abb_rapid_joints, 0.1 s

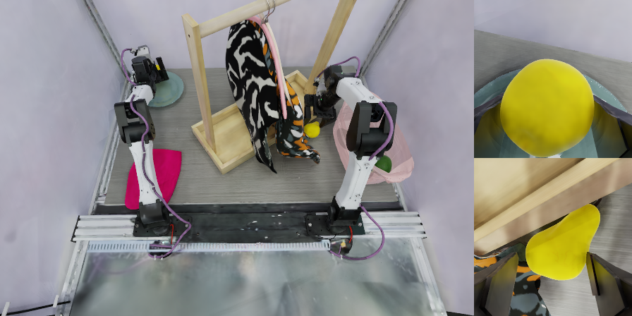R joints -1 118 94 -54 -10 2, 406 -275 57, 19 17 -97, 0 -98 -18, 69. L joints 10 149 120 9 5 -7, 695 415 58, 93 9 -36, 15 -98 15, 75. Camera -193 33 902, 46 1 -89, 0 -100 -1
T_ROB_R: MoveAbsJ [-0.8,118.1,93.9,-54.4,-9.9,1.8], vmax, fine, tool0;
T_ROB_R: g_MoveTo 69.3;
T_ROB_L: MoveAbsJ [10.5,149.5,119.8,8.6,4.6,-7.3], vmax, fine, tool0;
T_ROB_L: g_MoveTo 75.2;

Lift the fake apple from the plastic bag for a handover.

T_ROB_R: MoveAbsJ [-0.8,119.0,93.1,-55.8,-9.9,1.7], vmax, fine, tool0;
T_ROB_R: g_MoveTo 68.6;
T_ROB_L: MoveAbsJ [10.5,149.8,119.2,8.0,4.9,-7.9], vmax, fine, tool0;
T_ROB_L: g_MoveTo 35.1;
